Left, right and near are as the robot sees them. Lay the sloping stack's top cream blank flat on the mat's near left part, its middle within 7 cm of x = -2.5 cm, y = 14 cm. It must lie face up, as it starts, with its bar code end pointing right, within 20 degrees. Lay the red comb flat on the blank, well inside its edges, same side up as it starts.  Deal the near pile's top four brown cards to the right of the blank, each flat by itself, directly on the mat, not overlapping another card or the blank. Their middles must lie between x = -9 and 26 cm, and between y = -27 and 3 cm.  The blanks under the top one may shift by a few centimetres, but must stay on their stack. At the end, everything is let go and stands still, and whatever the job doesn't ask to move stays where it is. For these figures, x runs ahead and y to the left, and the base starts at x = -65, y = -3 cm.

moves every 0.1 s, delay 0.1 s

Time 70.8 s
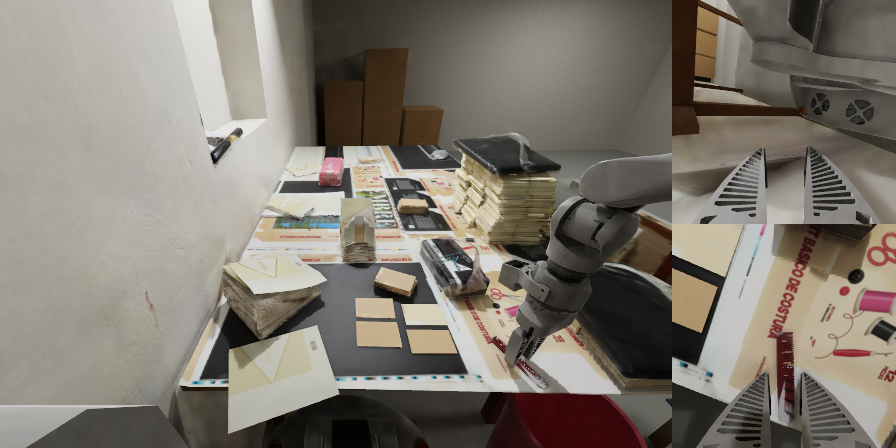C530 R597641341501600500593500537040e628514284 L444685276493564576520576438053e440553174 E500530

R500503500500499500495
R501502500500499500495
R501501500500500500494
R501501499500500500494
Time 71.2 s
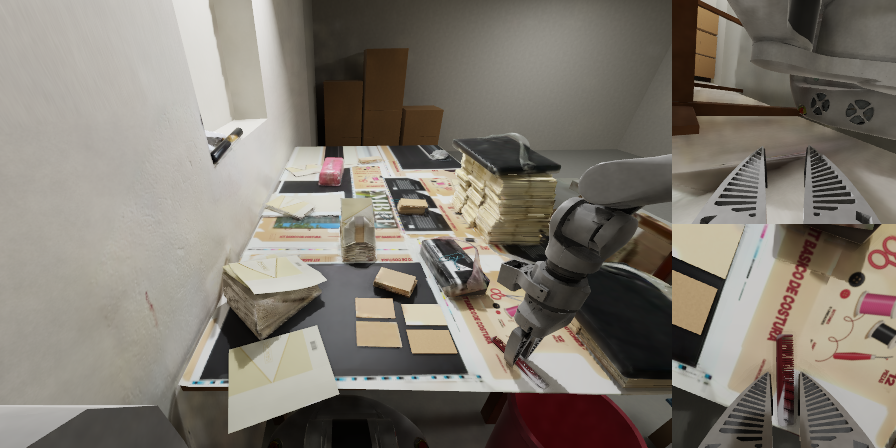C530 R597641342500600501593499538034e628514284 L444685276493564576520576438053e440553174 E500530

R501501499500500500494
R500501500500500500494
R500500500500500500494
R500500500500500500494
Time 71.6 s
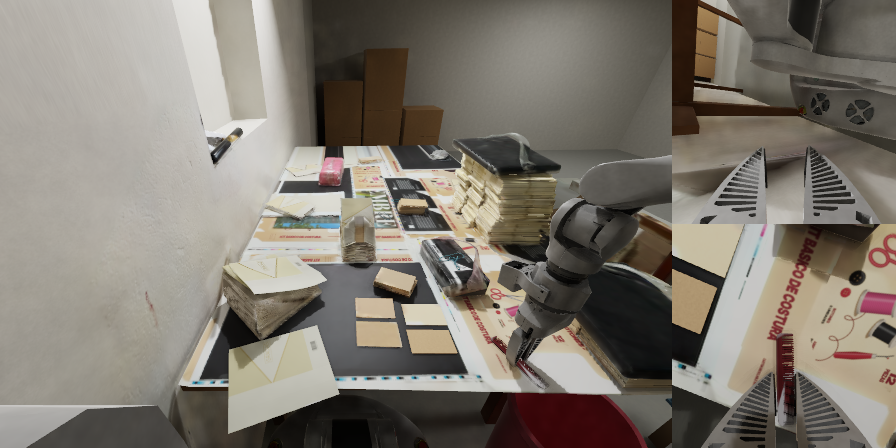C530 R597642341500600500593500537024e628514284 L444685276493564576520576438053e440553174 E500530

R500500501500500500494
R500500501500500500494
R500500501500500500495
R500500500500500500507
